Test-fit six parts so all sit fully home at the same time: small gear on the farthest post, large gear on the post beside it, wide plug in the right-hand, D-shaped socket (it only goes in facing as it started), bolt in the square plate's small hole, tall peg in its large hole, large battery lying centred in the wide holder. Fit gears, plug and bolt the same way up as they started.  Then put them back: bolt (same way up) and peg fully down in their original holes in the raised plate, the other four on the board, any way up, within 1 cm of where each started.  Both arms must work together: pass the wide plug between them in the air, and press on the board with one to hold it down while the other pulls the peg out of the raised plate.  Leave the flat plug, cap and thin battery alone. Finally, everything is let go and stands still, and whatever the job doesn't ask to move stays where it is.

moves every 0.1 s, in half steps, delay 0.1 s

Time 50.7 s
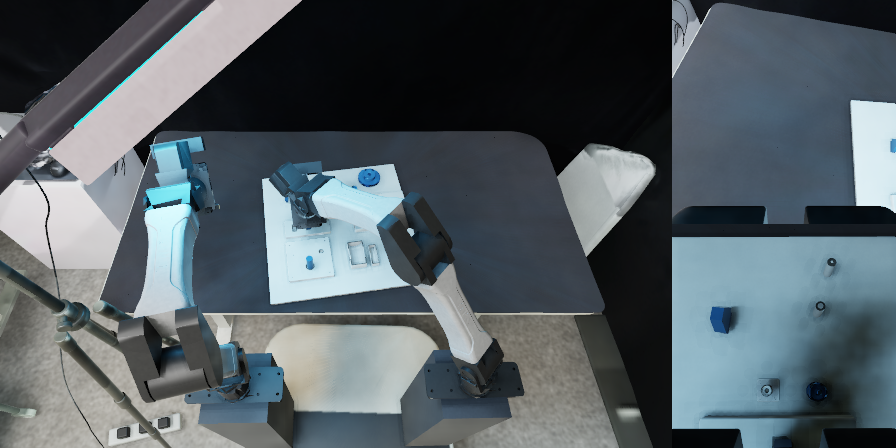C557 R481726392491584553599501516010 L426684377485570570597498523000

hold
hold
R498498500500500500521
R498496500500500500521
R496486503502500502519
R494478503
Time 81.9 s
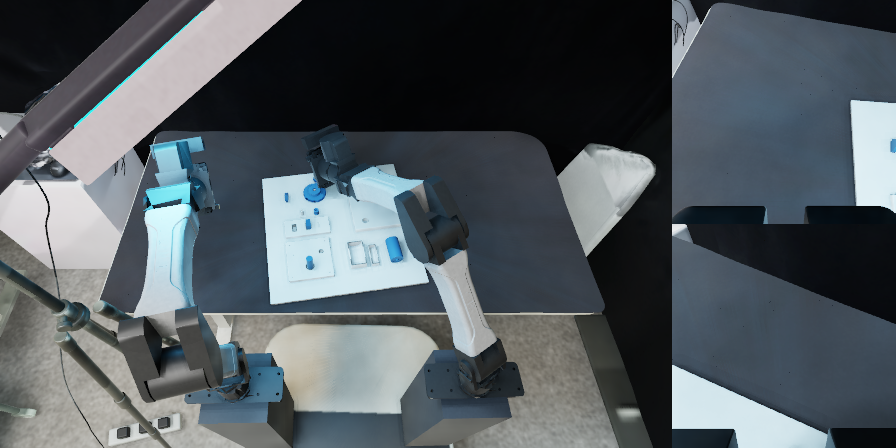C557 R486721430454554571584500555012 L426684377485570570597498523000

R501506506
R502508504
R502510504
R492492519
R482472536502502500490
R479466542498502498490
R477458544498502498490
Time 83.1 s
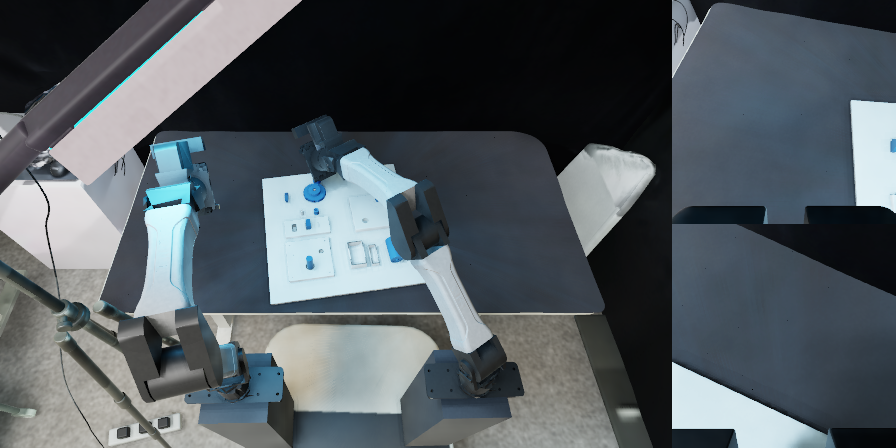C557 R485723432461571559584501555012 L426684377485570570597498523000

R499490510502502502490
R501496506500502500490
R502498504
R504502502498502500490
R506508499496502498490
R506512497494502497490
R507514495494502497490
R506512497494502497490
R506510497494502497490
R506510499
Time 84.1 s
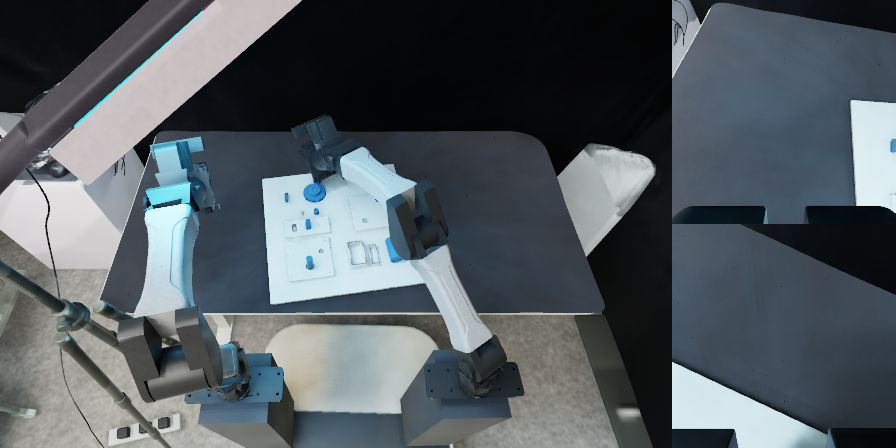C557 R485723432461571559584501555012 L426684377485570570597498523000

R506510497
R506510497
R506510497
R506510497
R506508499
R506508499
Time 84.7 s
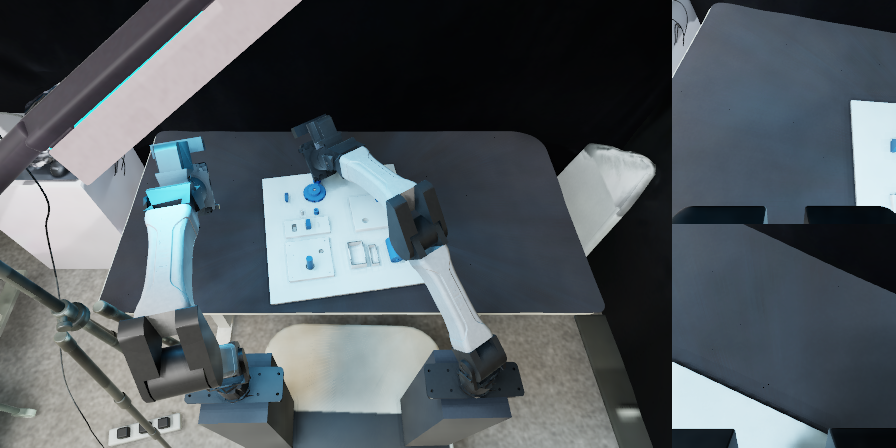C557 R485723432461572558584501555012 L426684377485570570597498523000

R504508498
R502508498
R502508498
R502508498
R502508498
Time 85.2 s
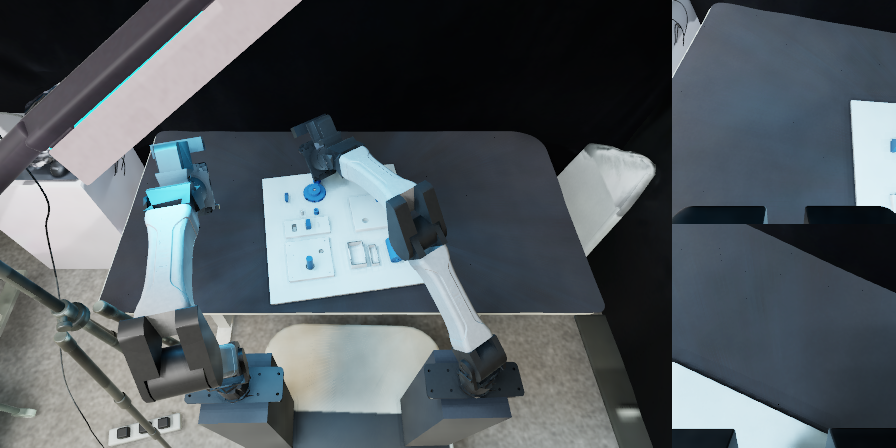C557 R485723432462572558584501555012 L426684377485570570597498523000

R502508496
R502508498
R502508496
R502508496
R502508496
R496500502500502500490
R487494507502504502490
R489494507502508500490
R492500503500512500490
R494502499502514498490
R497504496500518498490
R500506498500518498490
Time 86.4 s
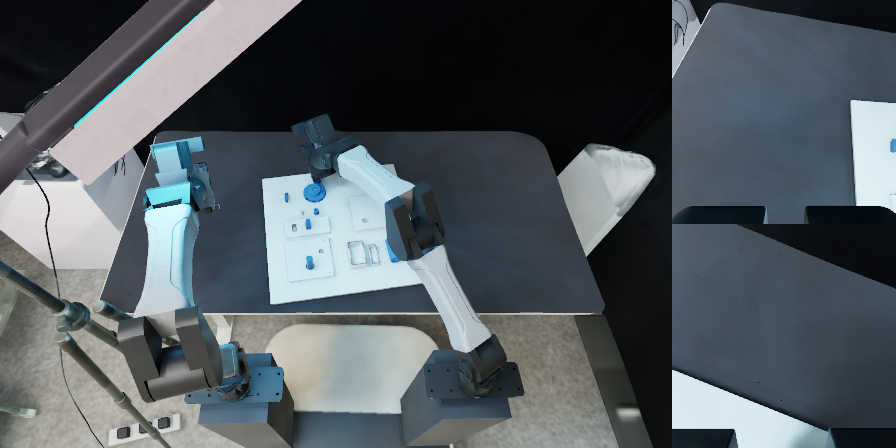C557 R485723432466573559587501549012 L426684377485570570597498523000

R502506500500518498490
R502508500502514498490
R504510502502510498490
R504512500500508498490
R504510500
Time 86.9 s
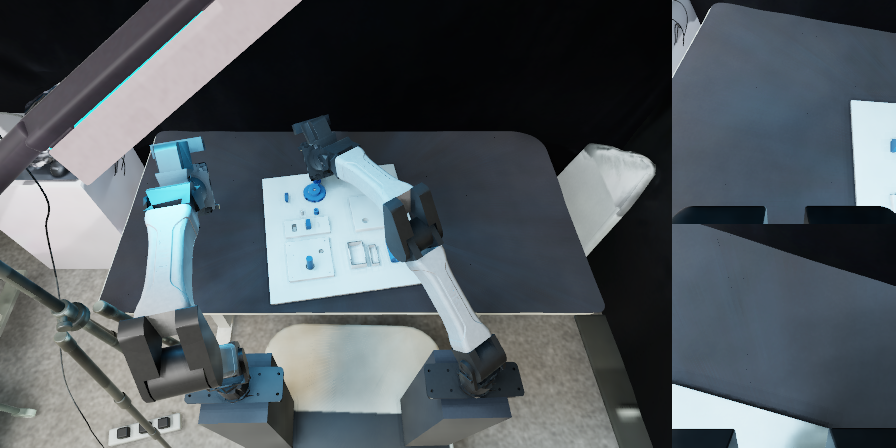C557 R485723432471573562591502541012 L426684377485570570597498523000

R504508502
R502506504
R502506504
R502506504
R502506504
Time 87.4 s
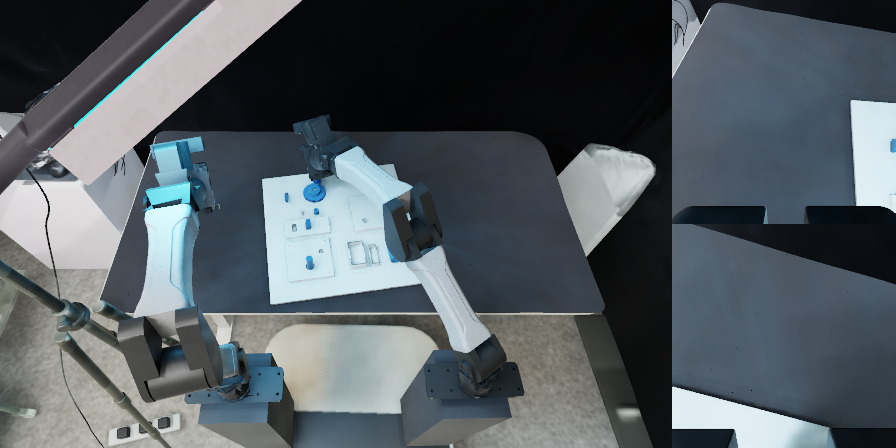C557 R485723432472573562592502539012 L426684377485570570597498523000

R502506504
R502506504
R502506504
R502506504
R502506504
R502506502
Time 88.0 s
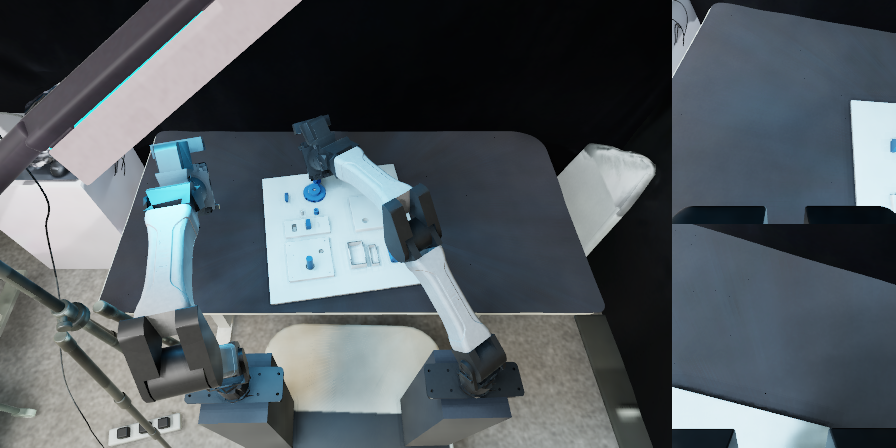C557 R485723432472573562592502539012 L426684377485570570597498523000

R502506502
R502506502
R500506502
R500506500
R500506500
R500506500
R511506505500494500490
R521504511498488500490
R523506509498488500490
R515504510498476502490
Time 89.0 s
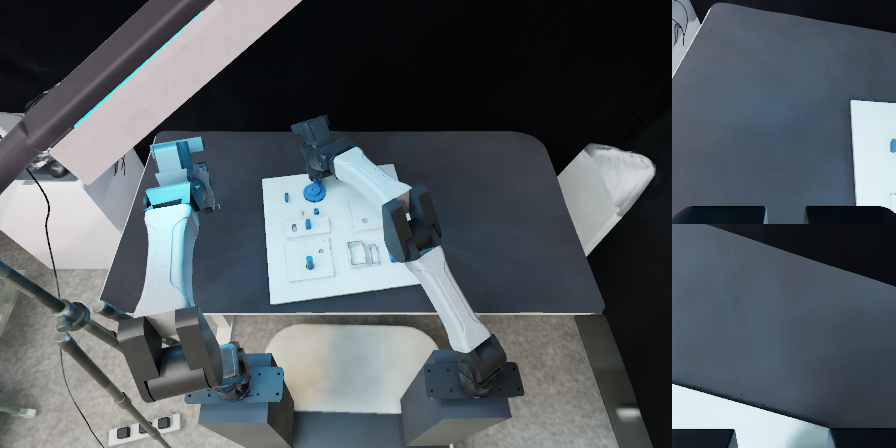C557 R485723432471573562591500542012 L426684377485570570597498523000

R509502509500468502490
R507504505500464502490
R508506501500464500490
R504506498500468500490
R500506498500472502490
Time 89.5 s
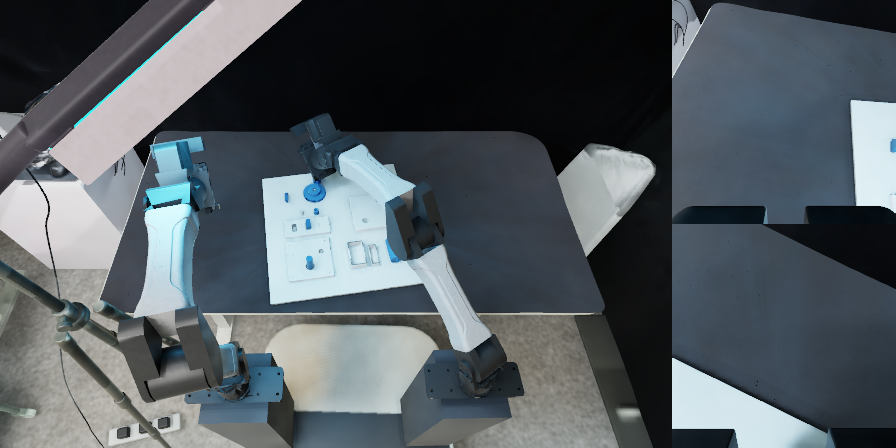C557 R485723432462574556583500556012 L426684377485570570597498523000

R500508498500478502490
R498508496500482502490
R498508498500486502490
R500508498500488502490
R498506498500490504490
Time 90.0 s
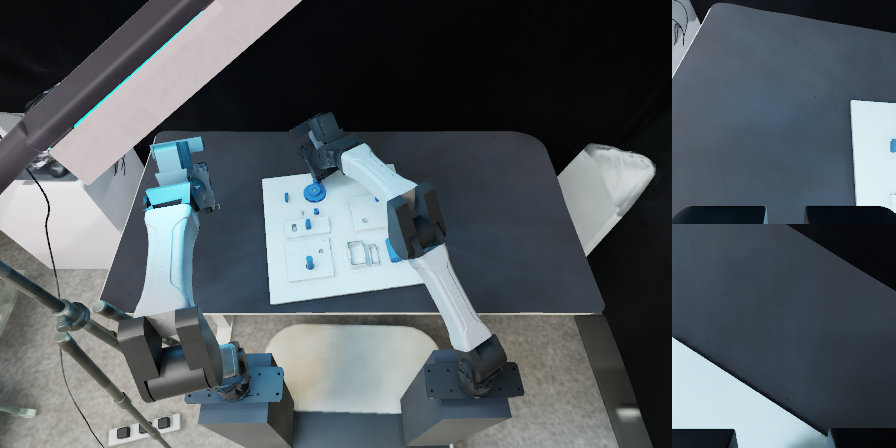C557 R484723432456573552575499566012 L426684377485570570597498523000

R498504500500492504490
R498506500500494504490
R498504500
R498504500
R498504500
